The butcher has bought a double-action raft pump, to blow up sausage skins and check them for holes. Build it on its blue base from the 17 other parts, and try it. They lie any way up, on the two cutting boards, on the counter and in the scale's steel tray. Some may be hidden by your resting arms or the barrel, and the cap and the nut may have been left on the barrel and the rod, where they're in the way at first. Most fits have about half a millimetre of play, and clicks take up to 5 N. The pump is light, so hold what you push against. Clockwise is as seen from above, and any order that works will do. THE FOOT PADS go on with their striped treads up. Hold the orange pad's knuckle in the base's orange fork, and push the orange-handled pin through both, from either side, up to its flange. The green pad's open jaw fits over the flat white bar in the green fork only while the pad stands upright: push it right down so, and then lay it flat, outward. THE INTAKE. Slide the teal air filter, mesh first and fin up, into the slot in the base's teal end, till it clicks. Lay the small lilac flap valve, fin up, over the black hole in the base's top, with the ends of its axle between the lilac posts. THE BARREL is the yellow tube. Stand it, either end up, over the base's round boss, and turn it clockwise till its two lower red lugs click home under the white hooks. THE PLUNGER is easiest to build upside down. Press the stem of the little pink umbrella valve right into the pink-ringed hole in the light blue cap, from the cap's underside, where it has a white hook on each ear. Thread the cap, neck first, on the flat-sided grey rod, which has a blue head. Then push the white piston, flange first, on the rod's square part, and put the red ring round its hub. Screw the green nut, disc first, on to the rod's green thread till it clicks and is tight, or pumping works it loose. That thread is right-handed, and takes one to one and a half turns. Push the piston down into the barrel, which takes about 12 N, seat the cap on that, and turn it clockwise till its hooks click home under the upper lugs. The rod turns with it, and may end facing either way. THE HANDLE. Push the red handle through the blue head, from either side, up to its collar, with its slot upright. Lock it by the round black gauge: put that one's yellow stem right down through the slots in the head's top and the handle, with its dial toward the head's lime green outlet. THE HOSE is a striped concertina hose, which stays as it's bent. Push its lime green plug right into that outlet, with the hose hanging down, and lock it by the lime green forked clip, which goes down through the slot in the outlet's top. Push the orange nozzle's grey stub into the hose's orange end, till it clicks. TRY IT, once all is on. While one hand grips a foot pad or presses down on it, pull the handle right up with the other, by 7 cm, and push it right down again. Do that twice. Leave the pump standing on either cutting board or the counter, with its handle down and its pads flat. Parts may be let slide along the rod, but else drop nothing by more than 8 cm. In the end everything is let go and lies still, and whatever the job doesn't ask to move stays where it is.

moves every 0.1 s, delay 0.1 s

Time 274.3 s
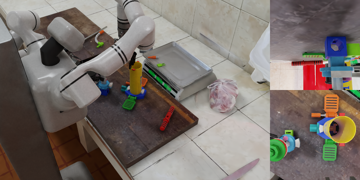C542 R494678491498600496595500468037e510613448 L466712512591526467534500594016e354680502

R514499493
R513499493
R514500493
R511500494
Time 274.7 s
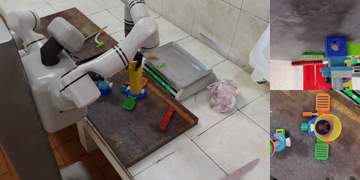C542 R499678488498600496595501468037e512611443 L466712512591526467534500594016e354680502

R509500496
R508500496e501493494
R507500497e500492493
R507499498
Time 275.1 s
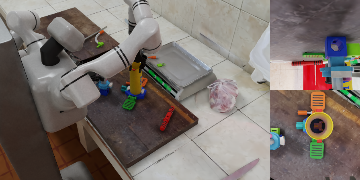C542 R503679486498600496595500467037e513611440 L466712512591526467534500594016e354680502

R506499498
R505500498
R503500499
hold
